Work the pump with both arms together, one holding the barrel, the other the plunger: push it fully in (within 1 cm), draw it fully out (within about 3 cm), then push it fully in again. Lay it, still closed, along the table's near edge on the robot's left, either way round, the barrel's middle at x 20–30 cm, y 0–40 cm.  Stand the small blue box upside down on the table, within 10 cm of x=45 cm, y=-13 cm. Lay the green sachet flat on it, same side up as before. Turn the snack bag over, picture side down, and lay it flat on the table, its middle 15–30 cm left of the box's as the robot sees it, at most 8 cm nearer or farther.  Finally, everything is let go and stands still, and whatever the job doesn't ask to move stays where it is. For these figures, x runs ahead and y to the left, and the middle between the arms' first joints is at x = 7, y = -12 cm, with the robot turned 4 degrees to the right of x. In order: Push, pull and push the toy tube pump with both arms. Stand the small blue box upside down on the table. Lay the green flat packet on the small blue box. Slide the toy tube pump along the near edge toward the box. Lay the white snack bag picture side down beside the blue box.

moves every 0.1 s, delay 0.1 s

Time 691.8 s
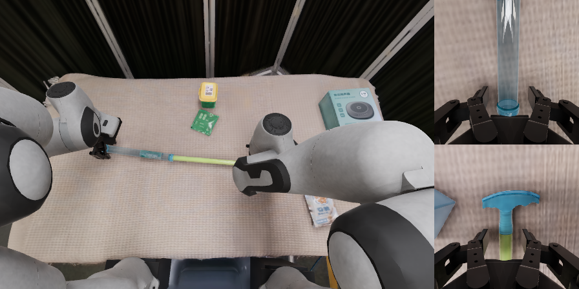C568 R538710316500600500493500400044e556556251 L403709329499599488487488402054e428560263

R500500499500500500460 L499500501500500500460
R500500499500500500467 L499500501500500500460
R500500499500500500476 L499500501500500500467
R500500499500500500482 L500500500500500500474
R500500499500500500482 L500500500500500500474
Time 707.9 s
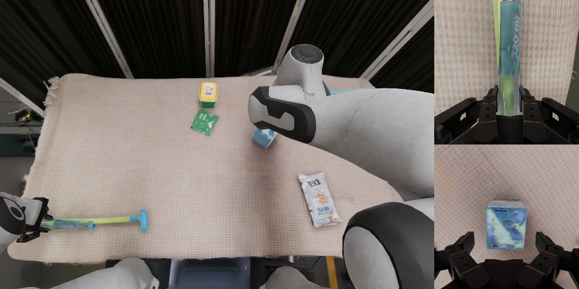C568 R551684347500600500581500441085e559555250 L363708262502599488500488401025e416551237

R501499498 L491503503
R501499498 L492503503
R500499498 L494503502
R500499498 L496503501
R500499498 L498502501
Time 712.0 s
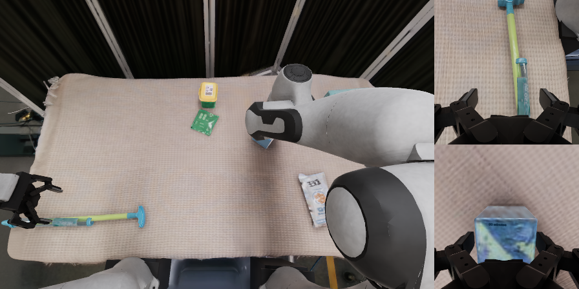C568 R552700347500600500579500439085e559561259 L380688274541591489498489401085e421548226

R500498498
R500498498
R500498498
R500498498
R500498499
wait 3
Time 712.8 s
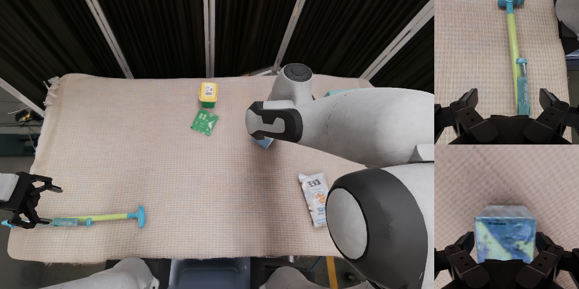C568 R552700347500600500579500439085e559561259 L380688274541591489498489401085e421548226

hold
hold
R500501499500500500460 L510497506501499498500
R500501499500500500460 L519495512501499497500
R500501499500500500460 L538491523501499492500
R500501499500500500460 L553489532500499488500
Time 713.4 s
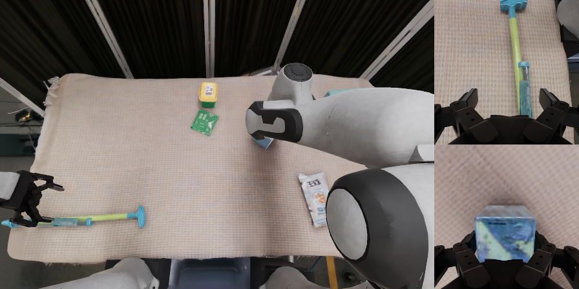C568 R552699347500600500579500439068e559561259 L383687276543590491499490400085e421548226

R500490499500500500460 L567487541500499483500
R500479499500500500460 L573486546499499480500
R499466499500502504460 L574485548499499477500
R497454499500504507460 L572487547499499474500
R488450499499511520490 L570490547499500472500
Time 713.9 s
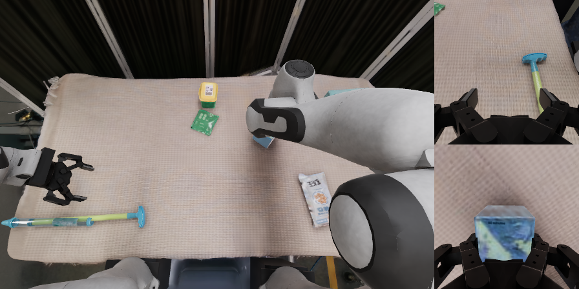C568 R552695346500600499578500438060e559559256 L410680293565576495499494400085e423548230

R479450498498516531490 L569493547500500471500
R470458497496519540490 L568496547500500471500
R464465497495521544490 L569497547500501471500
R457473499492521545490 L569498548500501471500
R452477501490520546490 L569498548500500472500
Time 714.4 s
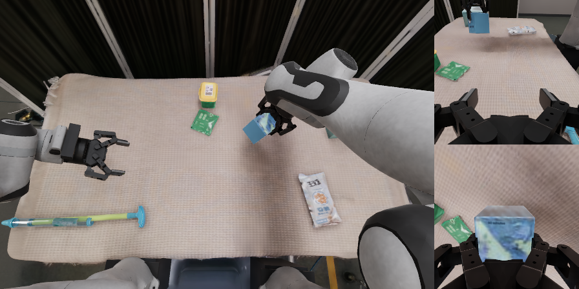C568 R542680343460591497555522420060e563555248 L439671311590544499500498400085e425552246

R448480502487519546490 L570498548500500473500
R446483505485518547490 L570499548500500475500
R444485506482516547490 L567499545500500478500
R443487508481514548490 L564500543500501482500
R442486508480511547490 L552503534500501487500
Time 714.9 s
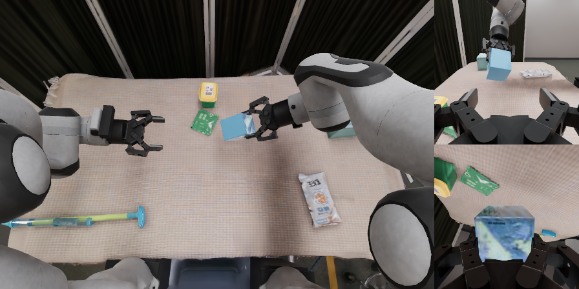C568 R522672337416554496519522404060e567557252 L466665329599510503503500400085e428560264

R441485509480510546490 L540505527500501491500
R448485510483507538490 L522507516499501495500
R455485512485505531490 L509509508
R472488515490504520490 L501510503
R487490517495504513490 L499511500
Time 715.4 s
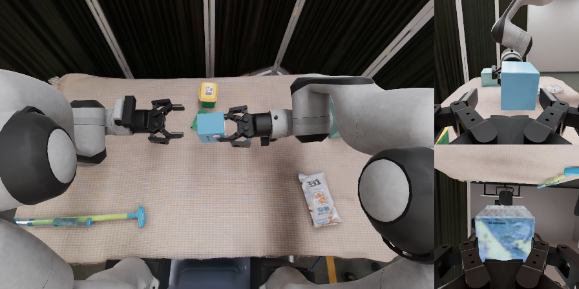C568 R501668333401509496505503400060e572566264 L479663338600499503503502400085e431565271

R498492518498504507490 L499510499
R503493518500504505490 L499510499
R503493517500503504490 L499507499
R502494516500503504490 L499504500
R501496513500502503490
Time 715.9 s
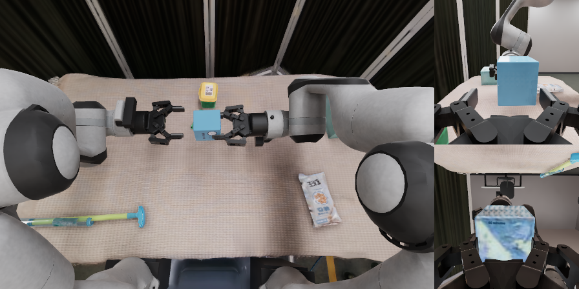C568 R499666335400503497503500400060e573568267 L479665338600499503503500400085e431566272

R500500509
R499502504 L501499499
R499502501 L502499498
L501499498
L501499498
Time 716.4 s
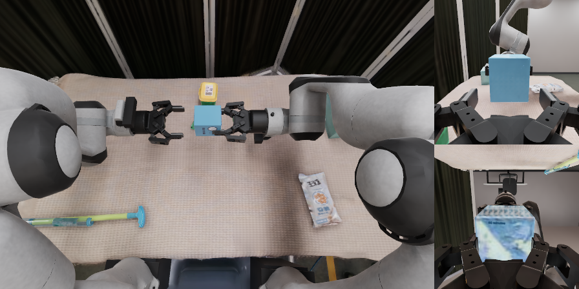C568 R499665338400500498502500400060e574570268 L479665338600499502502500400085e431567273

hold
hold
hold
hold
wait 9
R500501498
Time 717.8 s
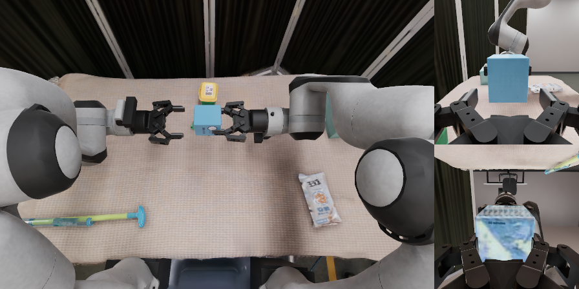C568 R499665339400500498502500400060e574570268 L479665338600499502502500400085e431567273

R500501498
R500501498
R500501498
R500501498
hold
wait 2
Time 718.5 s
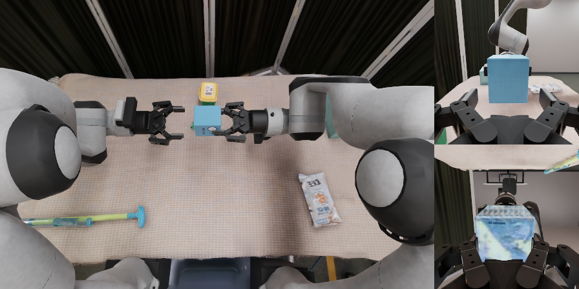C568 R499665338400500498502500400060e574569268 L479665338600499502502500400085e431566272

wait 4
L511498501
L522495501
L531495501
L537495501
L537497501
L535499502
L524500502
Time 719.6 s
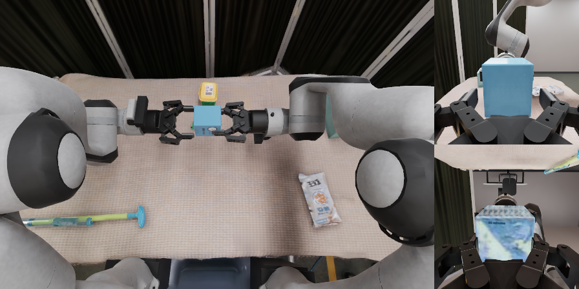C568 R499665338400500498502500400060e574569268 L489664337600500501501500400085e434565271

L514500503
L506499503
L502499504
L502499504
L502499504
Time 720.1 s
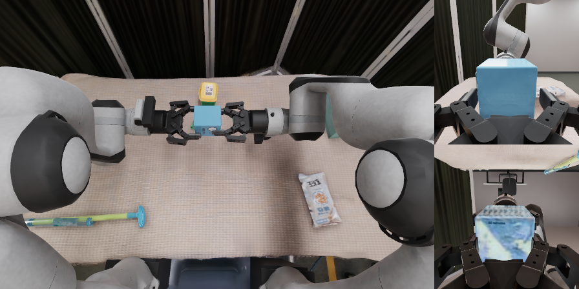C568 R499665338400500498502500400060e574569268 L493664337600500500500500400085e436565271

L502499503
L502499501
hold
hold
hold
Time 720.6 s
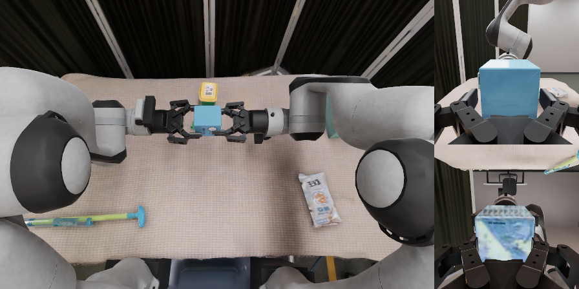C568 R499665338400500498502500400060e574569268 L493664338600500502502500400085e436565271

hold
hold
hold
L499500500500500500460
L499500500500500500460
L499500500500500500460
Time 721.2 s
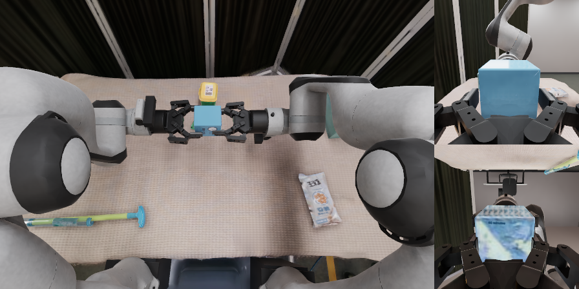C568 R500665338400501498502500400060e574569268 L493664338600500502502500400073e436565270

L499500500500500500460
L499500500500500500460
L498500501500500500460
L498500501500500500460
L498500501500500500460
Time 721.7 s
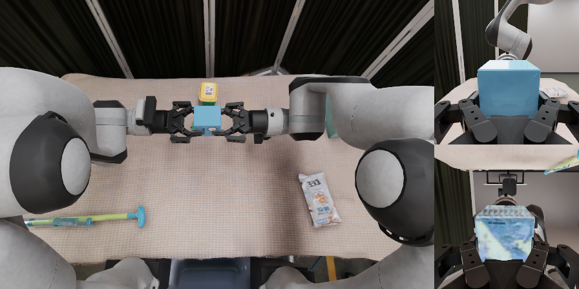C568 R499665338400501498502500400060e573569268 L494664338600500502502500400064e436565270

L498500501
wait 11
R501500500500500500525
R501500500500500500525
R501500500500500500525
R501500500500500500518
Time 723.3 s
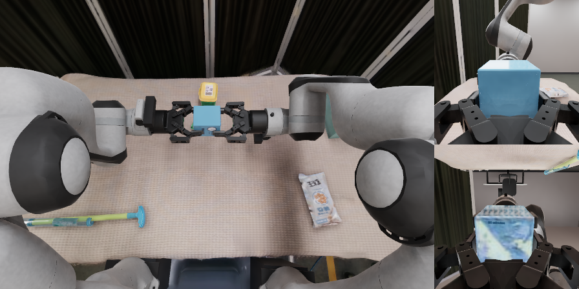C568 R499665338400501498502500400071e573569268 L493664338600500502502500400063e436565270

R501500500500500500509 L502500499
L505500498
L506500497
L506500497
L505500498
L503500499
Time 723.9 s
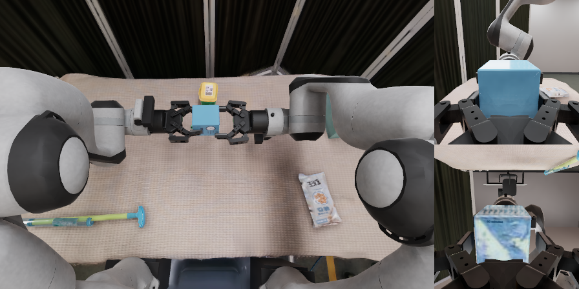C568 R500665338400501498502500400085e573569268 L493664338600500503503500400063e435565270

hold
hold
hold
R512499500
R524499500
R547499500500500494500
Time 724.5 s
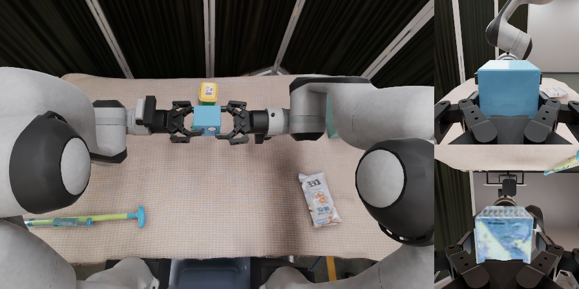C568 R501666338400501498502500400085e574569267 L493664338600500502502500400063e436565270

R565498500500501488500
R575496495500501473500 L501507492503500508490
R578493489499501461500 L504514485507500515490
R574492483499501451500 L508521474513501528490
R568489477499502446500 L512521463518503538490
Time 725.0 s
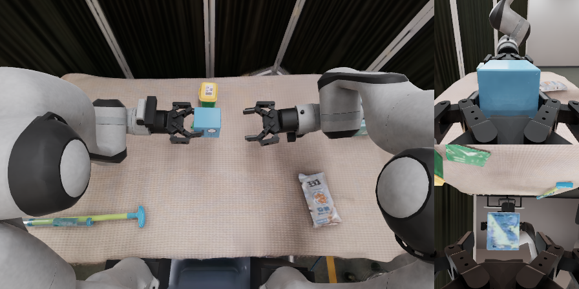C568 R527669337404528497503502400085e575563259 L493667337600508501501502400063e437563268

R565489471499503444500 L513519456521506545490
R565491467500503443500 L512514452523509548490
R569494464500504444500 L510512451523512549490
R573495463501504445500 L507513452520514550490
R575496464502505449500 L504516455517516550490
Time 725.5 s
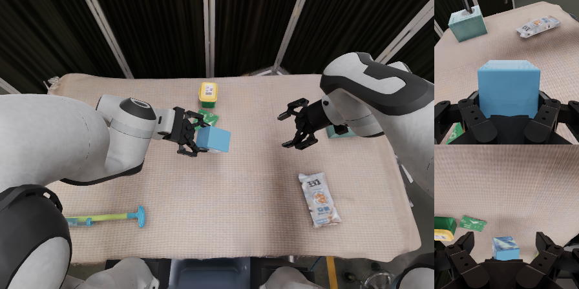C568 R555667328447585497506500400085e565549233 L499677326578562499482521404063e443552248

R575497465502504453500 L502519459515517550490
R562498471502504464500 L499522467511517544490
R537499481502504479500 L498519476509513533490
R529500487502504485500 L496521481506512529490
R517501493502504491500 L494519486505509524490
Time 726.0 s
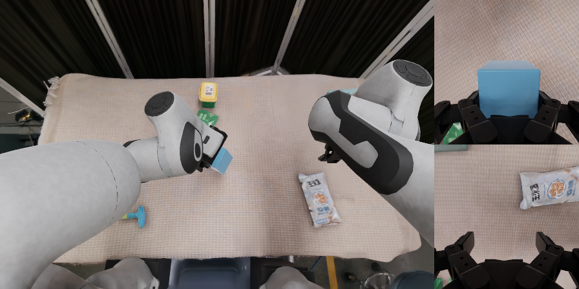C568 R580665318494600498505499400085e559547217 L502683314531595498450515415063e446549236

R509502497502503494500 L495525488504509524490
R501502500502503497500 L498529490503509523490
R498501501502503498500 L501532492501507516490
R498501502502503498500 L504532494499504509490
R498500501501503498500 L503532497498501504490
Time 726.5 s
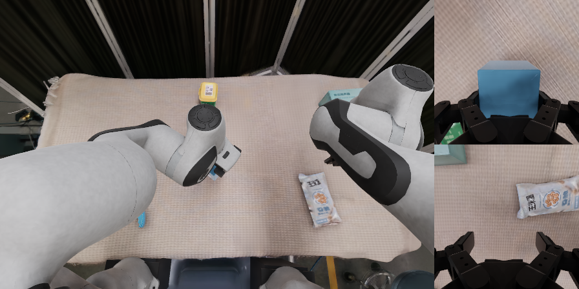C568 R584665317499600499504499400085e558547216 L500690311502600501438503422063e449550239

L502531499
L502523500
L502516501
L502510501
L501506501
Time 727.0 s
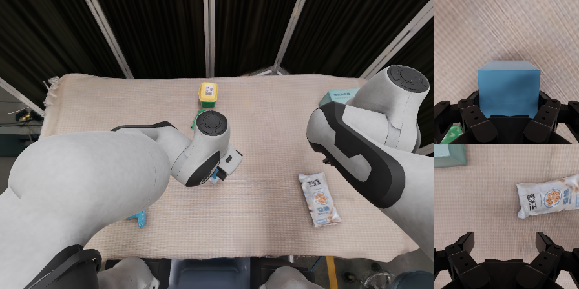C568 R583665317501600500502500400085e557547215 L500698310500600499437499422063e452553245

L501505501
L500505500
L500505500
L500504499
L500503499
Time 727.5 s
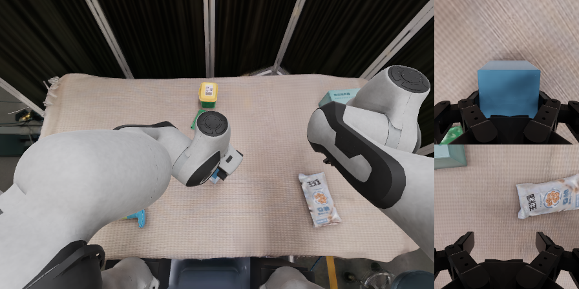C568 R584665317501600500502500400085e557547215 L500698311500600500437500422063e453553246

hold
hold
hold
hold
R490504505500498500500 L500499500500500500521
R480508510500496500500 L500499500500500500521
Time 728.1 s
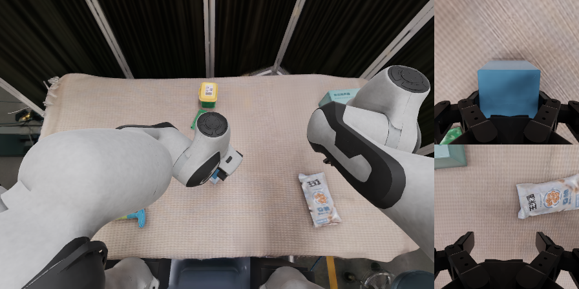C568 R584665317501600500502500400085e557547216 L500699310500600500437500422063e453553246

R459515520500491500500 L500486500500500500521
R443522528500488500500 L500473500500500500515
R428527536499484500500 L491452499500495500506
R420529542498481500500 L481435497499490500500
R417529547498479500500 L455435496499482500500
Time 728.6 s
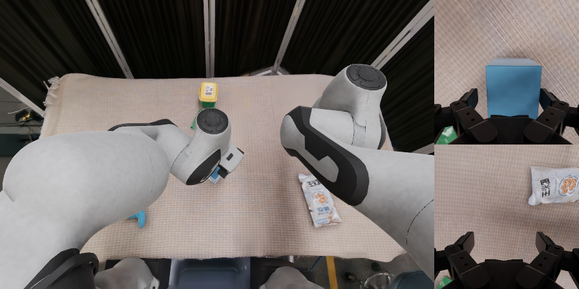C568 R567670322503600501516500401085e557547221 L501694312500600501439501421085e450552243

R417529550497477501500 L431441495499477500500
R418530551497476501500 L411457493498474500500
R419531552497475501500 L402470488497474499500
R418532553497475501500 L402479486497475499500
R417533553496474501500 L405483485498476499500
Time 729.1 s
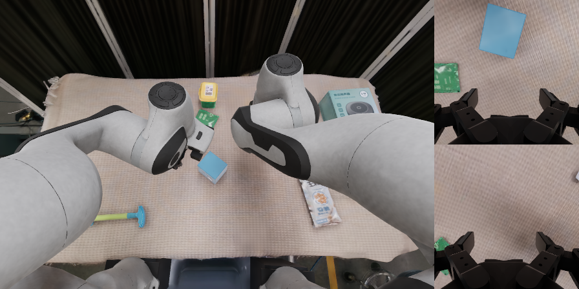C568 R536678336505600501547499412085e557551239 L475676316499600502463502407085e439547225

R417535552495472500500 L408485486498478499500
R418537551494471500500 L408486487498479499500
R420542549493468499500 L408486488498481500500
R423546549493466499500 L409486489498483500500
R437554543493467498500 L413485490498485499500
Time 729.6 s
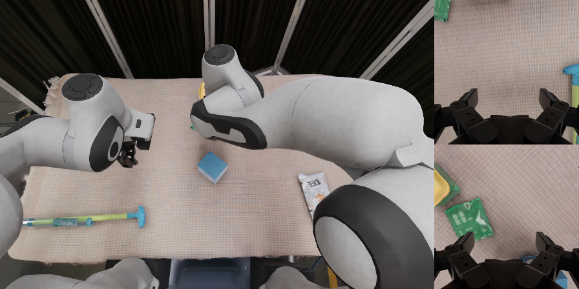C568 R505688350505600502576497435085e553563261 L439671316499600502494502400085e433547214

R450561537493468498500 L418485491498487499500
R472562527494478498500 L434485492498491499500
R488560520495487499500 L448486494497495499500
R500543515496494498500 L471490495497499499500
R504526513497496498500 L488493495497501499500
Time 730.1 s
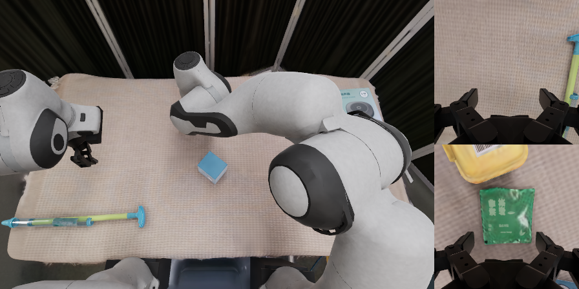C568 R488706358506600499591494460085e546580278 L411667315499600503512503401085e431547211

R504512512498497499500 L498497495497503499500
R503505510499497499500 L501498494497503499500
R503504507 L501499494497503499500
R503506504499498498500 L501499494497503499500
R503507503 L501498495497503499500
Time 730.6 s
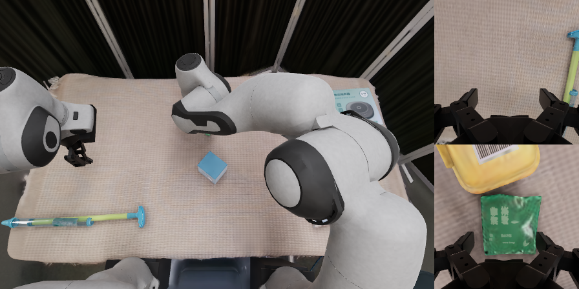C568 R489709360506600499592494462085e546584280 L409666315499600502513502401085e430547211

R502507501 L500498497
R501505501 L500498499
R500502500
hold
R500498500
